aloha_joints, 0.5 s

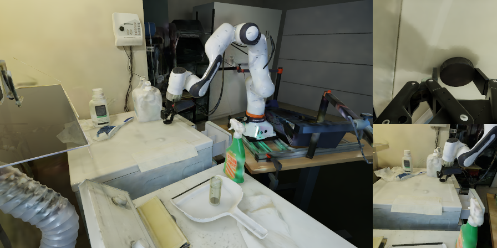R joints -1 9 4 -130 -33 147 80, 575 -2 15, 20 -28 -94, 77 64 -3, 57. Camera 618 1159 482, -12 -91 -39, -99 14 -1
[-0.010, 0.164, 0.078, -2.267, -0.576, 2.559, 1.400, 0.65]

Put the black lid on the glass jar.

[-0.014, 0.133, 0.080, -2.272, -0.545, 2.565, 1.362, 0.11]
